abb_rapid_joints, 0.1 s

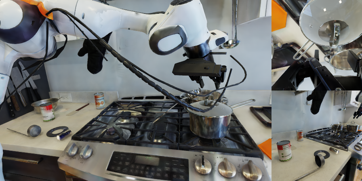R joints 5 24 -49 -91 48 132 -55, 656 -412 255, 54 -10 -83, 13 99 -3, 55. Camera -10 -569 426, 76 60 -25, 60 -79 -9
MoveAbsJ [5.2,24.5,-49.4,-90.7,47.6,131.6,-54.7], vmax, fine, tool0;
g_MoveTo 55.2;

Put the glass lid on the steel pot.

MoveAbsJ [9.3,16.9,-51.6,-97.0,43.5,132.4,-53.9], vmax, fine, tool0;
g_MoveTo 55.1;
